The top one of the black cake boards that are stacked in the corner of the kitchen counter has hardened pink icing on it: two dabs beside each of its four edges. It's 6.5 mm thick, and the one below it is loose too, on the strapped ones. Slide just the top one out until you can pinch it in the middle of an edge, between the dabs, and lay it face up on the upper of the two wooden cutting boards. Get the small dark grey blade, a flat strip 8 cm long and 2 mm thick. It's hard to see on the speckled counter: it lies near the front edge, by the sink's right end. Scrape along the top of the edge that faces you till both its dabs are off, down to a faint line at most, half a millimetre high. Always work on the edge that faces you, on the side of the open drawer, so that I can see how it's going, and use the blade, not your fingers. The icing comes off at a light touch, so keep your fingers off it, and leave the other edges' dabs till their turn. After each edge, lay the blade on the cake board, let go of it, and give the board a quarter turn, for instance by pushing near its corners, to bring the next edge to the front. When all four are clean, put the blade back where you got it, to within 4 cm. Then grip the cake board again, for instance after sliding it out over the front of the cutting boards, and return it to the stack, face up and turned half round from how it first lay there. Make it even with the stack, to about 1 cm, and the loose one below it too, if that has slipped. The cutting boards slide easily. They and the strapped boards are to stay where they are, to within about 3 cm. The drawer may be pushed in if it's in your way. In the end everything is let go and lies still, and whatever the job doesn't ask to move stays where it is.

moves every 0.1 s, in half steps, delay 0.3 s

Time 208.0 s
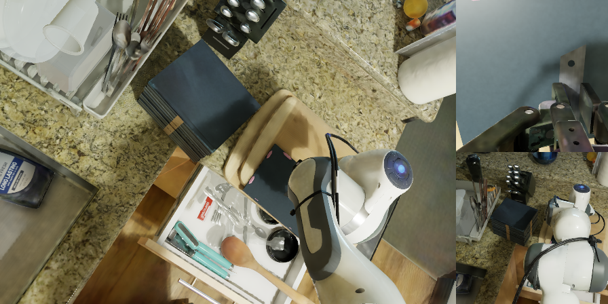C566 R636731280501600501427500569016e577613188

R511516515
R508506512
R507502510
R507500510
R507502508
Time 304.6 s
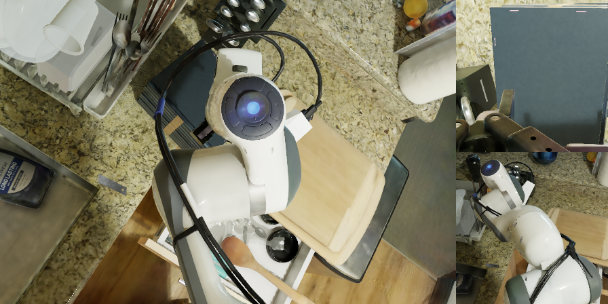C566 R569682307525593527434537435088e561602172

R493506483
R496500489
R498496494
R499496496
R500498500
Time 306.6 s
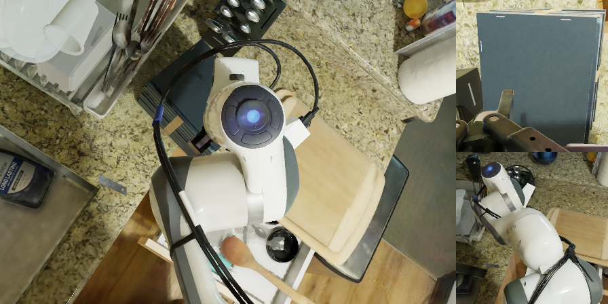C566 R568684303523594525435534432088e560601169

done
